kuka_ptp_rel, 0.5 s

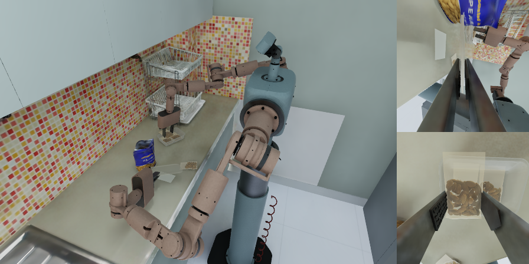R joints -17 106 44 -22 30 84 59, 588 -105 72, 18 -8 -98, -45 -89 -2, 49. L joints -107 -42 122 -88 -123 62 -6, 431 295 129, 11 -94 -33, 15 -31 94, 5. Camera -70 995 951, 31 -76 -56, -93 -38 0

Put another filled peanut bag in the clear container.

R: PTP_REL {A1 0.74, A2 0.61, A3 0.63, A4 3.38, A5 -0.33, A6 -0.88, A7 -0.05}
R: GRIP(43.6)
L: GRIP(0.0)
